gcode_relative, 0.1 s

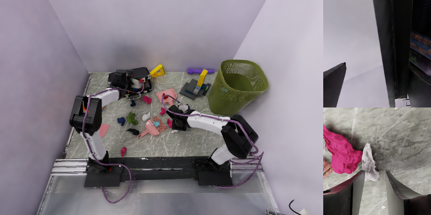R 226 -121 32, 41 -5 -91, -14 -99 -1, 34. L 550 249 155, 89 -1 -45, -45 4 -89, 88. Camera -122 7 858, 52 -3 -86, -2 -100 2

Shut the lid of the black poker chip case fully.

T1 G91 G1 X0.9 Y0.8 Z0.0 A0.3 B0.1 C0.0 S0.0
T2 G91 G1 X-6.8 Y-1.5 Z-8.0 A0.1 B-0.1 C0.0 S88.2
